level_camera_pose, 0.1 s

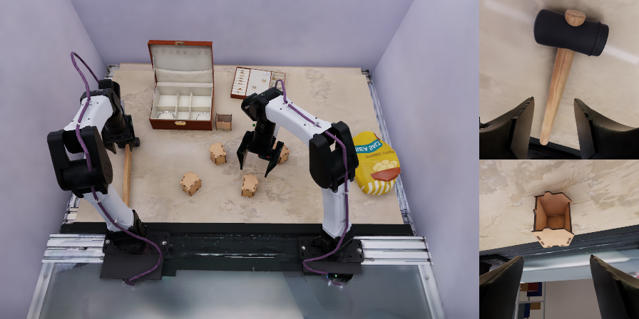R 65 858 420, -8 96 -27, 94 -1 -33, 75. L -382 883 506, -18 98 11, 95 14 29, 45. Camera 960, 2 88 47, 100 -2 0
R516715355492596473594499467075 L404721377482598511595514529045

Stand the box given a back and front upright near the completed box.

R513718354490596475595501468075 L404721377482598511595514529046
